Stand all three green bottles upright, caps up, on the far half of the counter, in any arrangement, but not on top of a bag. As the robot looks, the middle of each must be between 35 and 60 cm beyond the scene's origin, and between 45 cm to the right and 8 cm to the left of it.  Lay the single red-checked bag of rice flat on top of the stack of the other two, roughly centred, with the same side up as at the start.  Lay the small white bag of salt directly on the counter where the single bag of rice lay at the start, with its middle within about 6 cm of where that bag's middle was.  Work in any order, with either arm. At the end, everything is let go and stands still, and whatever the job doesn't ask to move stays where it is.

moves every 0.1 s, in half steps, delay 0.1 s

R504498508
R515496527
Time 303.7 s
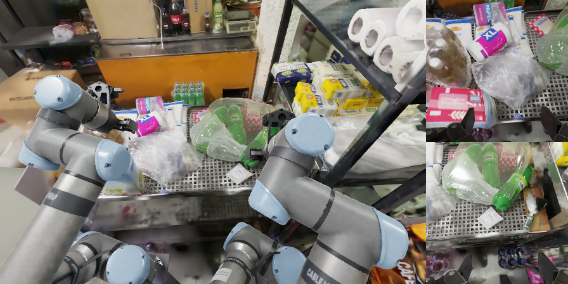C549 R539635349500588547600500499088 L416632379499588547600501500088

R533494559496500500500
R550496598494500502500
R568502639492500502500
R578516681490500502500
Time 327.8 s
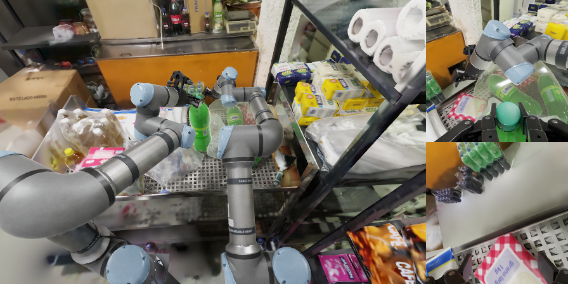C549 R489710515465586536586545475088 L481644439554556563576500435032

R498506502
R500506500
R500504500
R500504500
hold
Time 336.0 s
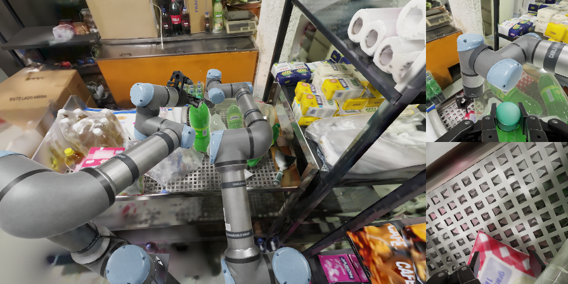C549 R485724488486599496590511458070 L481644439554556563576500435032

R550502488494532498500 L495490514
R550502488494532498500 L493490516
R550502488494534498500 L489488525
R550502488494534500500 L487484531
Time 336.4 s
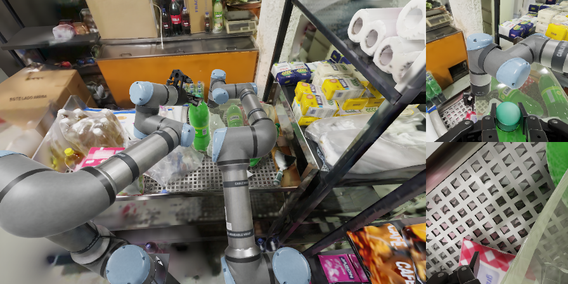C549 R491724487486599495584510446070 L480643440554556563576500435032

R550502490494534500500 L484482535
R550502490494534500500 L484480539
R540502490496526500500 L484480541500502500490
R532502493496520498500 L484482543500504500490
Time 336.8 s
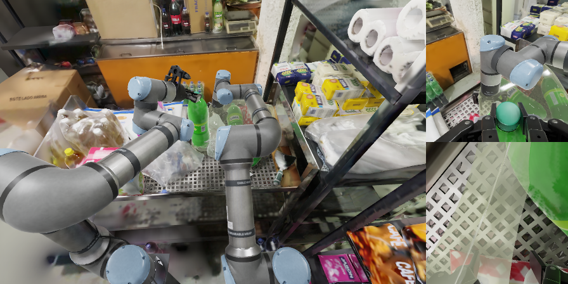C549 R497724485485599495575508434070 L479641444554556563576500435032

R524502495498514498500 L484484545
R518504495498510498500 L486486545500506500490
R514504497498510500500 L486488547500506500490
R512502497498508500500 L488490539500506500490
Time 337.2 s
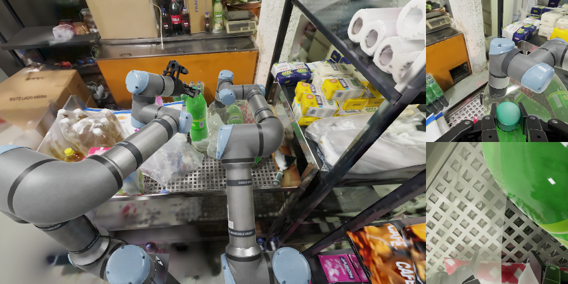C549 R500724485485599495570507429070 L477639449555556562575500434032

R508502498 L490494540500508500490
R506502498 L492496540500510500490
R504502498 L494498544500512500490
L494500546500514500490
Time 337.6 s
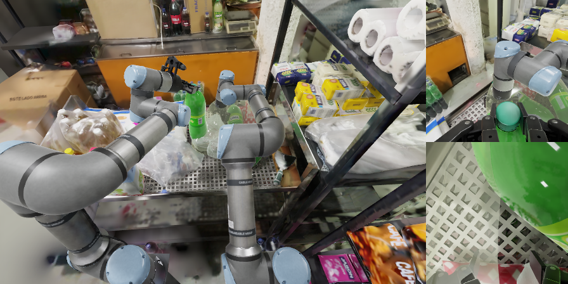C549 R501724485485599495569507428070 L475638454557556560573500432032

L494500548500514500490
L494500550500514500490
L494500550500514500490
L494500550500514500490
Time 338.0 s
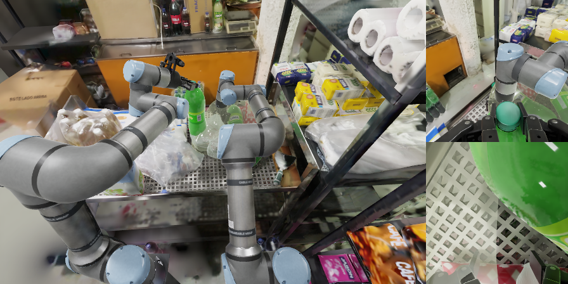C549 R501725484485599495568506427070 L475637460560556557569500428032

L494502548500514500490
L494502548500514500490
L494502548500514500490
L496502548500514500490
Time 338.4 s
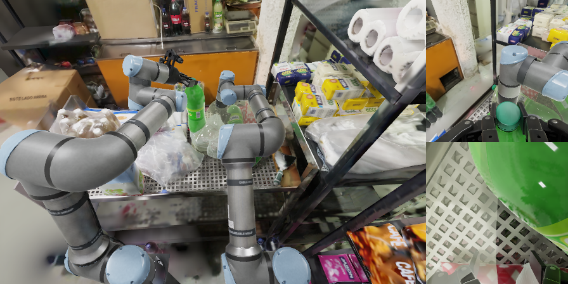C549 R501725484485599495568506427070 L474637466563556554565500424032

L496502548500514500490
L496502548500516500490
L494502550500516500490
L494502548500516498490
